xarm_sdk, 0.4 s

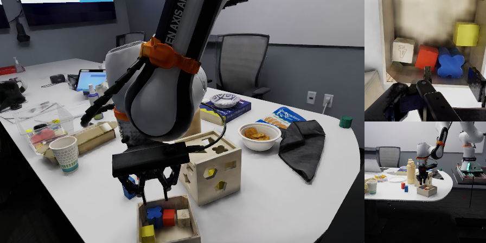R 448 335 93, -2 -1 -100, 53 85 -2, 45. Camera 78 555 481, 68 -60 -42, -69 -72 -8
arm.set_servo_cartesian([448.2, 334.6, 93.3, -178.8, -0.4, 147.8])
arm.set_gripper_position(441)

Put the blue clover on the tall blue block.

arm.set_servo_cartesian([451.6, 334.1, 95.0, -179.8, 0.3, 145.5])
arm.set_gripper_position(438)
